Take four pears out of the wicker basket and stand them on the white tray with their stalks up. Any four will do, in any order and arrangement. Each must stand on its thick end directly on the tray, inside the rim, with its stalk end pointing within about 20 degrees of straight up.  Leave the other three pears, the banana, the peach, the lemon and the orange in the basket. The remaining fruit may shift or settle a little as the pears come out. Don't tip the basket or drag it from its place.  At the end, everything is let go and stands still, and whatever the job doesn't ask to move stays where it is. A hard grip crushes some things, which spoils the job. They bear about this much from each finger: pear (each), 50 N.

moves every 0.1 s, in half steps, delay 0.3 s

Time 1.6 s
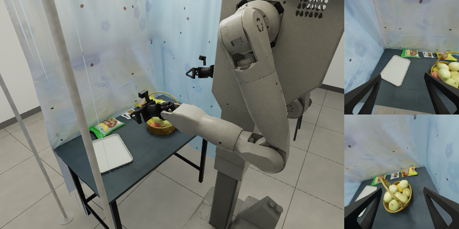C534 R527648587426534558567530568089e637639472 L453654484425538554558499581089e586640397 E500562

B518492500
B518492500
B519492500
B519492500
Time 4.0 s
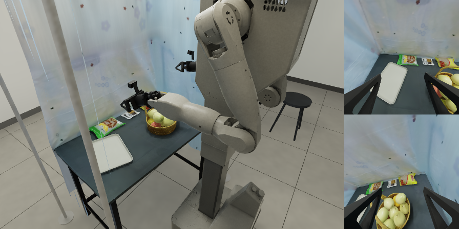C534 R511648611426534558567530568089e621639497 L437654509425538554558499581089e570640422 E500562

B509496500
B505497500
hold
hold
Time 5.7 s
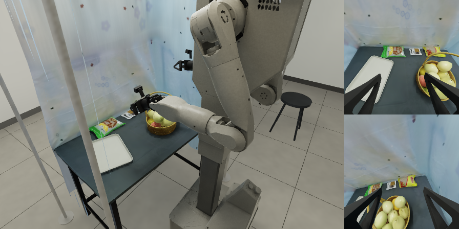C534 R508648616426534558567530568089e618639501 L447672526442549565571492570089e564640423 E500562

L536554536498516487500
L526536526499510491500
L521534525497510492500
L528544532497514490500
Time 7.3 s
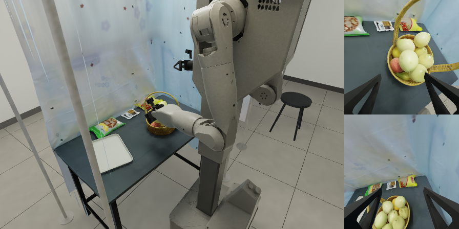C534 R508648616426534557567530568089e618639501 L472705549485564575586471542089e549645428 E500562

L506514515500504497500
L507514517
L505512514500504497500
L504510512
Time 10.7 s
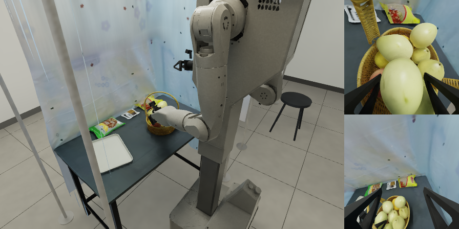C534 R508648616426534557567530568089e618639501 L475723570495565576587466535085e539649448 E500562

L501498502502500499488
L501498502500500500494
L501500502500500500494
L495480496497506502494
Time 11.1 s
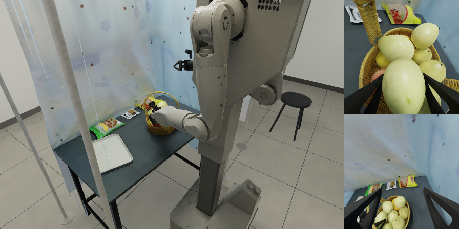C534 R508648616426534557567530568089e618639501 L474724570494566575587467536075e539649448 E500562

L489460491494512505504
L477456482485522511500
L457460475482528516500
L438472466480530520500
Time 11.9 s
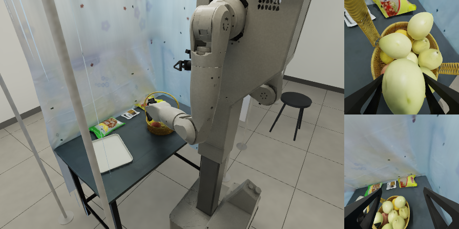C534 R508648616426534557567530568089e618639501 L471718564505576564596478519075e524648440 E500562

L415494455481526519500
L434494467486516515500
L436496467488516514500
L438502463485522513500
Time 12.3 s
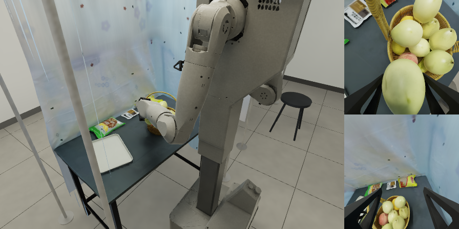C534 R508648616426534557567530568089e618639501 L460718555509585551599489500075e505645435 E500562

L450498472488520511500
L434494471488518514500
L426498463485522516500
L439498470488518514500
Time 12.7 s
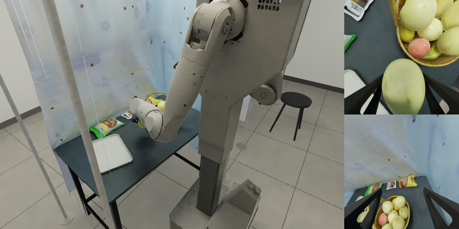C534 R508648616426534557567530568089e618639501 L451719548510591541599496486075e492640432 E500562

L435498468488516514500
L433504462485522516500
L446500473487518512500
L439498475488516514500
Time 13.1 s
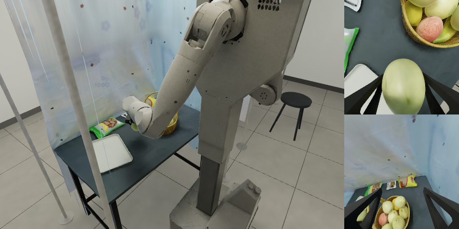C534 R508648616426534557567530568089e618639501 L440721541507595530596502473075e482635431 E500562

L434502467486522515500
L442500471489518513500
L439498470487516512500
L431504464483522515500
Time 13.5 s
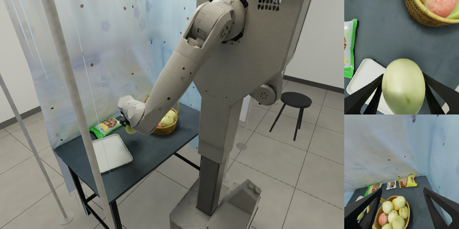C534 R508648616426534557567530568089e618639501 L432723535503598520590505458075e474631432 E500562

L442500475488518511500
L439498475489516513500
L432502465485520516500
L440500469488518514500
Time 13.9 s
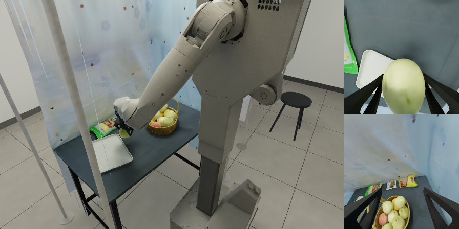C534 R508648616426534557567530568089e618639501 L423726527499600508583506444075e468627434 E500562

L440500469487516512500
L430504462483520515500
L437498472488518514500
L438498473489518513500
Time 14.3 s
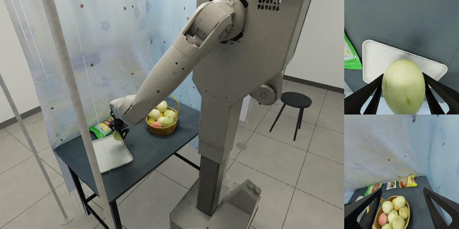C534 R508648616426534557567530568089e618639501 L414727521491600500574506433075e464624436 E500562

L431502464483522515500
L444500474487516512500
L441502474487518512500
L436506467482526516500
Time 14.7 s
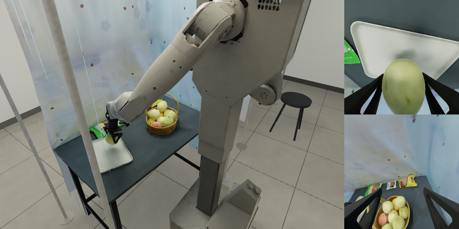C534 R508648616426534557567530568089e618639501 L403729514483598491563504422075e460622438 E500562

L451500481489516513500
L459502485489516513500
L457508479485522513500
L465504489488518511500
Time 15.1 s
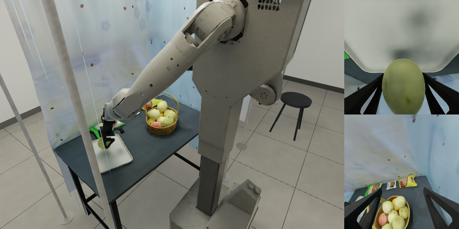C534 R508648616426534557567530568089e618639501 L393731506473595482550498413075e458620440 E500562

L475512493495510506500
L476516498496508508500
L480518497495508506500
L486516501496506505500
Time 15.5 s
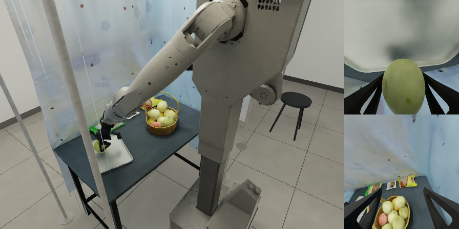C534 R508648616426534557567530568089e618639501 L388734502465591478540493409075e458620443 E500562

L488510501
L490506503
L490506503
L491510501
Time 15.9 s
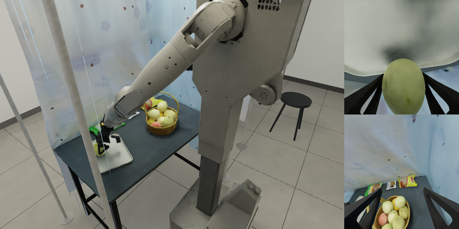C534 R508648616426534557567530568089e618639501 L386738501461589477536491407075e459621447 E500562

L491510501
L492510503
L496504505
L495500504
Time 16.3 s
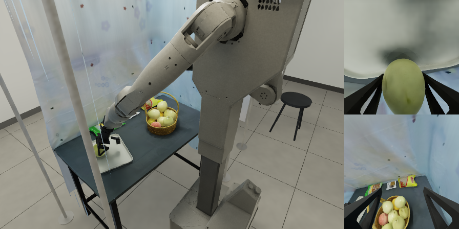C534 R508648616426534557567530568089e618639501 L385740501461589477536491407075e459622449 E500562

L493498500
L494496502
L494496502
L493496500
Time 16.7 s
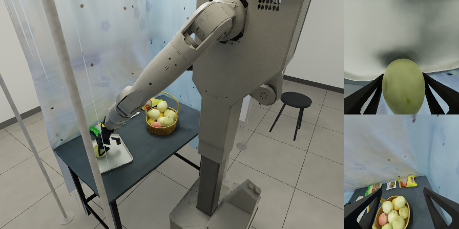C534 R508648616426534557567530568089e618639501 L385742502461589477536491407075e460623451 E500562

L496498501
L496498501
L497498500
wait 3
L501500494500500500516
L503500490500500500516
L511486495500504500511
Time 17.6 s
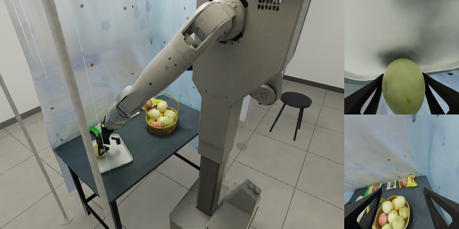C534 R508648616426534557567530568089e618639501 L385741502460589477535492407075e460623451 E500562

L525474504502508499500
L547472517503520498500
L564478520505530496500
L554492505502522496500
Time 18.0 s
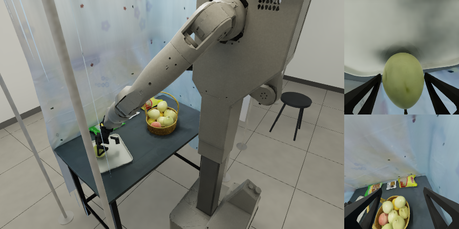C534 R508648616426534557567530568089e618639501 L384738502459588479534493406089e459622447 E500562

L556500506501520494500
L562498514502524496500
L580494531505528494500
L583496529505526494500
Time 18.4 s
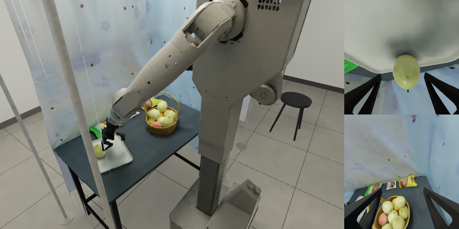C534 R508648616426534557567530568089e618639501 L393733506456589488519495402089e457618436 E500562

L582498524504524495500
L579498524502522496500
L557502513502514496500
L559500516502514496500
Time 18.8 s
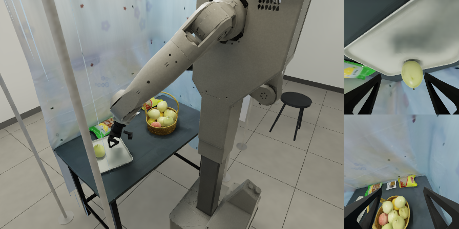C534 R508648616426534557567530568089e618639501 L405730512456590498502499400089e457617431 E500562

L568498522502520496500
L578496525502522496500
L562502517502516496500
L562502517502516496500
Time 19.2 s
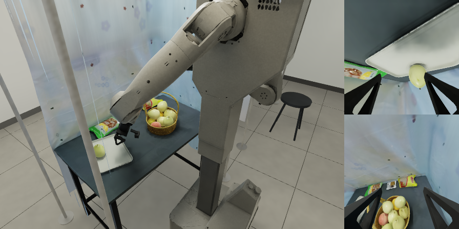C534 R508648616426534557567530568089e618639501 L415728517457590505491501400089e458617428 E500562

L569496524502520496500
L578494525502522496500
L562500517502516496500
L560500518502516496500
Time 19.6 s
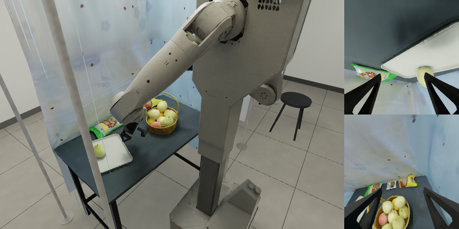C534 R508648616426534557567530568089e618639501 L426727522458590512479503402089e458616426 E500562

L569496524502520496500
L580494528504524495500
L563498521504516495500
L559496519502514496500
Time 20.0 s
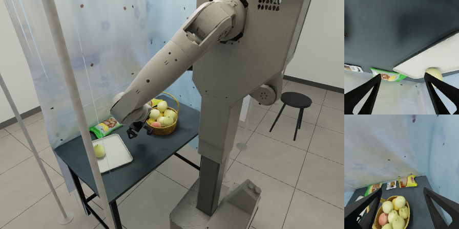C534 R508648616426534557567530568089e618639501 L436725527461590519467505406089e459617425 E500562

L569494524502520496500
L580494528502524496500
L564496523502516496500
L563494526503516498500
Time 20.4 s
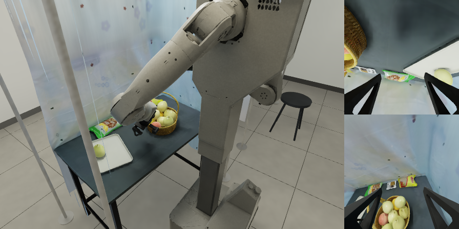C534 R508648616426534557567530568089e618639501 L446723531464590526456508411089e459617425 E500562

L572492527503520498500
L582490531504522495500
L564496523502516496500
L561494525503516498500
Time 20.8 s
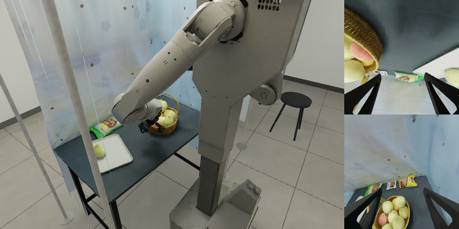C534 R508648616426534557567530568089e618639501 L457720536467589532445510417089e460618426 E500562

L569494526503520498500
L583492529502524496500e519520509
L564494523502516496500e520520503
L564496523504516495500
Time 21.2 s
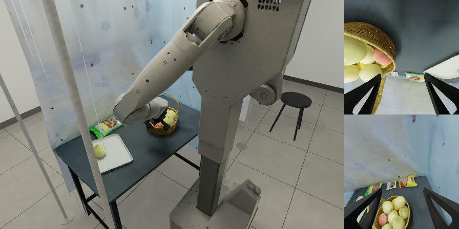C534 R508648616426534557567530568089e618639501 L468719541472588538436512424089e461619428 E500562

L566502519502520496500
L564500520502522496500
L551498519503518498500
L532494516502510499500e517514500
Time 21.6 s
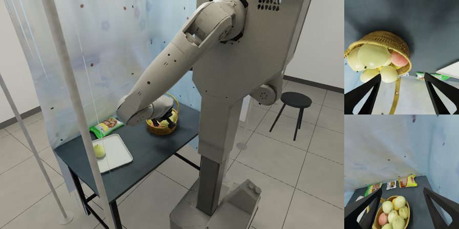C534 R508648616426534557567530568089e618639501 L478717547478587543427514434089e463622429 E500562

L525502511500508497500e520516500
L531510509500508497500
L540518503499510496500
L534512505499508496500
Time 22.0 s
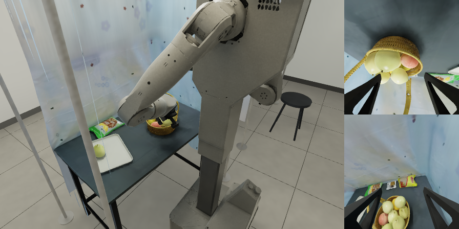C534 R508648616426534557567530568089e618639501 L484715551482586547420515442089e464623431 E500562

L524510505499506498500
L521510505499506498500e515514504
L524510505499506498500e517514503
L527512503
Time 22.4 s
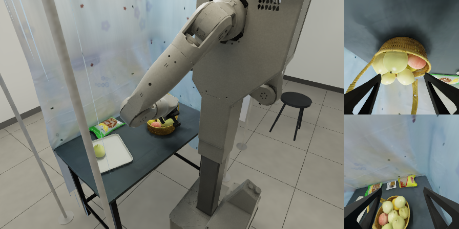C534 R508648616426534557567530568089e618639501 L489716553486586550418518446089e465625432 E500562

L522510499
L518508497
L514508495
L512508493
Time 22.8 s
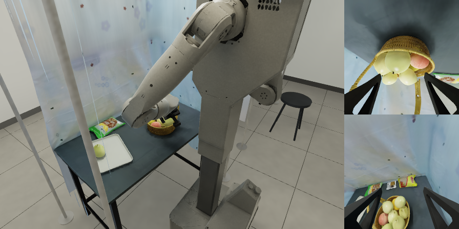C534 R508648616426534557567530568089e618639501 L490716555486585550417517448089e467626433 E500562

L512506493
L511506495
L512506496
L508504497
L504502499
hold
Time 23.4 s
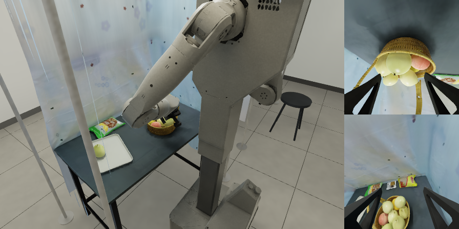C534 R508648616426534557567530568089e618639501 L491717555487586550416517448089e467626433 E500562

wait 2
L498514511500502500500
L498528524
L499536533
L502530536
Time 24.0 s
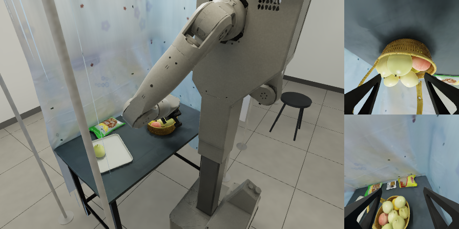C534 R508648616426534557567530568089e618639501 L492718555488586550416518448089e468627434 E500562

L501518524
L499516518
L495518516
L489520515
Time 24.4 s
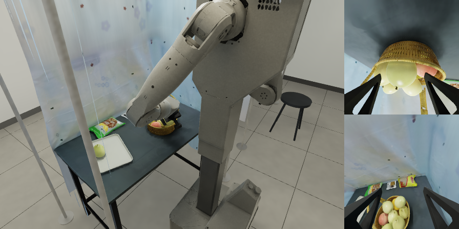C534 R508648616426534557567530568089e618639501 L493725560488586549416518449089e470630439 E500562

L492514513
L497504512e511508505
L498504511e511508505
L497510510
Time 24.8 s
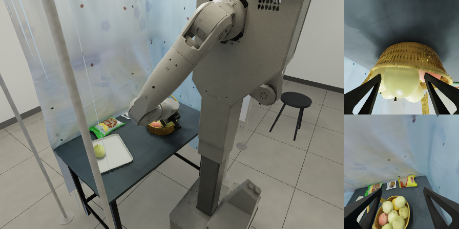C534 R508648616426534557567530568089e618639501 L492729562488587549416517449089e471631442 E500562

L499514508
L501512509
L502506506
hold
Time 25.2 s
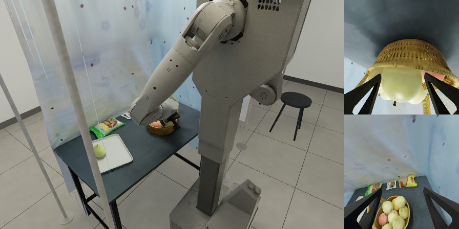C534 R508648616426534557567530568089e618639501 L490730564488586549416517449089e473632444 E500562

hold
hold
L500500500500502500494
L500500500500502500494
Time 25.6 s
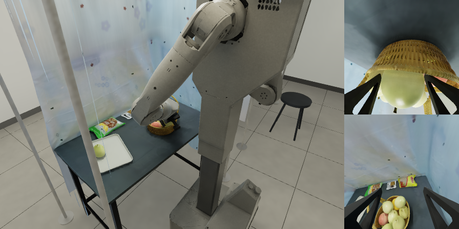C534 R508648616426534557567530568089e618639501 L491731565488586549416518449089e473633445 E500562

L497500500500500500488
L497500500500500500488
L497498500500500500488
L498498501500500500488
L501500502500500500494
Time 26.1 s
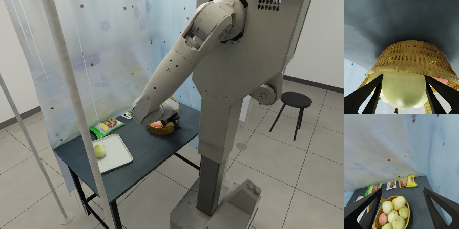C534 R508648616426534557567530568089e618639501 L491731565488586550416518450078e473633445 E500562

L501500502500500500494
L487480502500500500494
L475458503502498499504
L456444500500494497500
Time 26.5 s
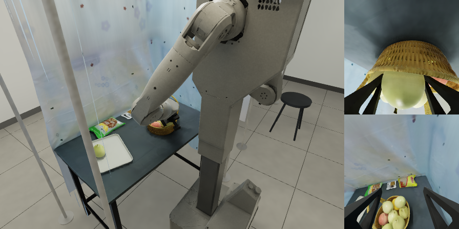C534 R508648616426534557567530568089e618639501 L491731565488586550416518450077e473632445 E500562

L434432504502488496500
L423442500501486494500
L425456493501484494500
L431468486501486494500
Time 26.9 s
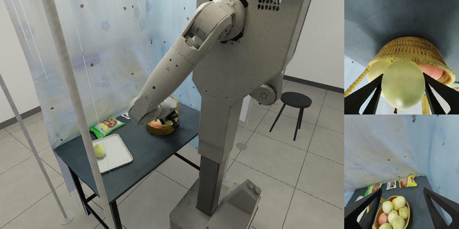C534 R508648616426534557567530568089e618639501 L487726564490587548417519448077e471630442 E500562

L434476481501486494500
L430480482501486494500
L424482484501486494500
L447486492502492496500
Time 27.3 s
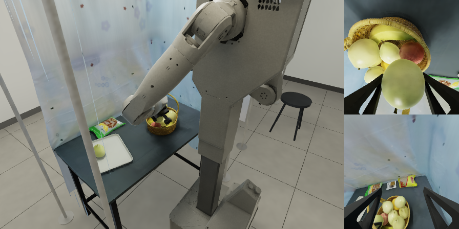C534 R508648616426534557567530568089e618639501 L473719561488588546424522439077e466626438 E500562

L446492490500492497500
L439498485501488494500
L425498483501486494500
L445492493502490499500
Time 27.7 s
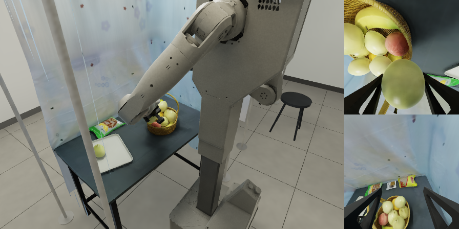C534 R508648616426534557567530568089e618639501 L461717557488589545430524433077e463623434 E500562

L443500487500490500500
L439506488502488496500
L429508485501486494500
L447502492500490497500
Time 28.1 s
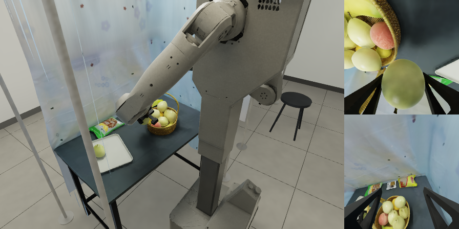C534 R508648616426534557567530568089e618639501 L450718554487589543436526428077e461621432 E500562

L447504492502492499500
L440510489502490496500
L427514484499486496500e503504508
L442504493500490500500e503504508
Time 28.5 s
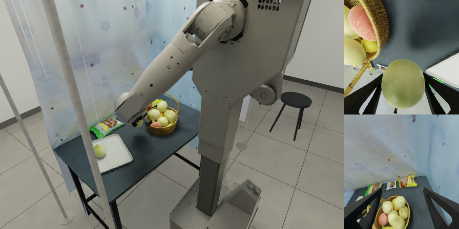C534 R508648616426534557567530568089e618639501 L439720550487590542442528423077e461621432 E500562

L449506495502490499500
L452514493502490496500
L440518489502488496500
L446506495502492499500
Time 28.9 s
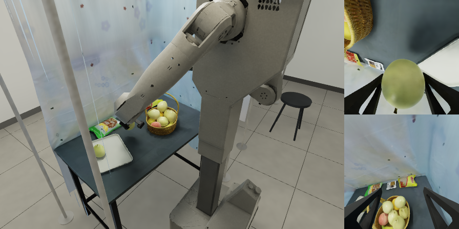C534 R508648616426534557567530568089e618639501 L426723546485590541449528419077e460621433 E500562

L443502497502490499500
L435506493502488499500
L427510492502486499500
L450504497502492499500
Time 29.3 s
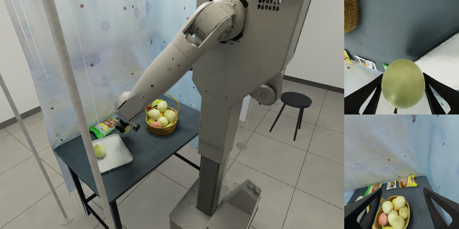C534 R508648616426534557567530568089e618639501 L417727543485591539455529415077e460621436 E500562

L452504495502490499500
L448508493502488496500
L445510496502486496500
L459502498502490499500
